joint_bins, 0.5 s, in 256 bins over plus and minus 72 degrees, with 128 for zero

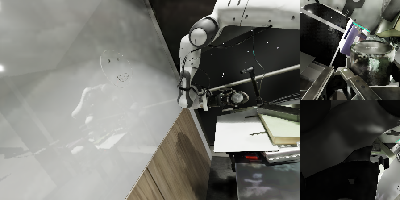R joints -10 55 -12 -97 -5 65 50, 265 -153 117, -98 21 -4, 13 46 -88, 61. Camera 226 604 444, 62 -76 -18, -74 -50 -44

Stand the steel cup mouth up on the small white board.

159 135 114 134 140 119 208 62
